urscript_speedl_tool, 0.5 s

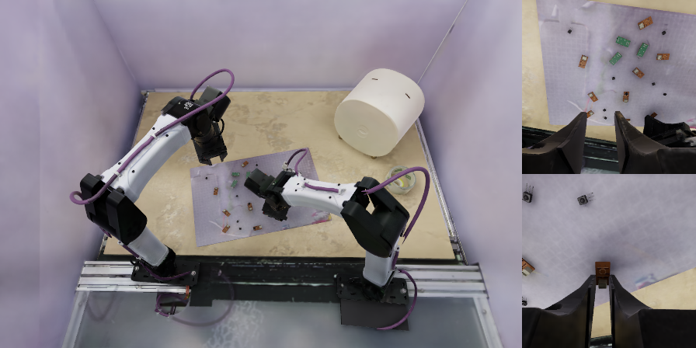R 19 887 342, 6 95 31, 92 7 -40, 13. L -158 716 454, -5 94 34, 95 -6 30, 27. Camera 915, -3 87 48, 100 3 0

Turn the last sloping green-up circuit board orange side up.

speedl(in_tool([-0.004, -0.004, 0.012, -0.01, 0.00, 0.00]), a=5) # right
rq_move(255) # right
speedl(in_tool([0.001, -0.001, 0.001, 0.01, 0.00, 0.01]), a=5) # left
rq_move(173) # left
